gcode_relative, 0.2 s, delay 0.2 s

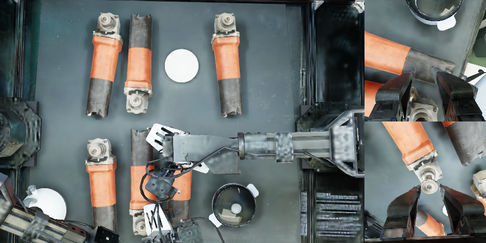R -23 -30 136, -3 -2 -100, 49 87 -3, 30. L -216 -23 90, 16 -47 -87, -95 -31 -1, 25. Camera 1 -8 852, 5 -3 -100, 1 -100 3

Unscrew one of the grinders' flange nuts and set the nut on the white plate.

T1 G91 G1 X21.5 Y-0.5 Z-1.6 A-0.1 B0.1 C-7.2 S0.0
T2 G91 G1 X0.0 Y0.0 Z0.0 A0.0 B0.0 C0.0 S24.0
